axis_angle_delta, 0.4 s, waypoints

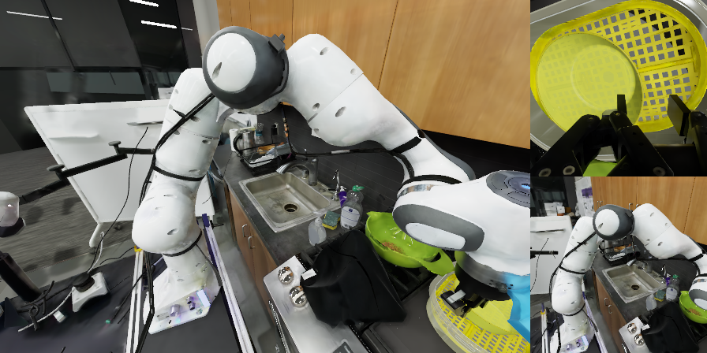R 520 -439 299, 31 -9 -95, -91 25 -32, 45. Camera 38 -426 760, 40 78 -47, 88 -48 -4

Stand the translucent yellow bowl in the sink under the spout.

position: 0.9 -0.5 -2.2; rotation: -0.79 -0.12 -0.60 0.1; gripper: 3.6
